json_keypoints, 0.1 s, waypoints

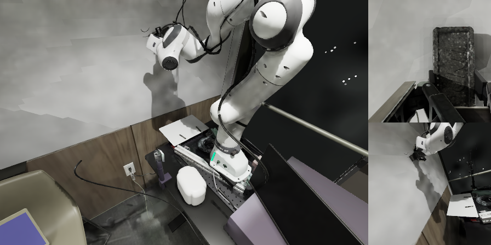R 574 24 596, 91 -39 18, 4 -33 -94, 50. Camera -309 501 732, 64 -47 -61, -59 -81 0
{"arm": {"points": [465.6, 70.1, 574.4, 572.7, 35.2, 628.7, 575.8, 12.3, 562.5]}}

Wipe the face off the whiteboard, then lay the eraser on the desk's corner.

{"arm": {"points": [469.7, 110.6, 553.1, 578.6, 68.8, 585.0, 579.3, 59.7, 556.5]}}
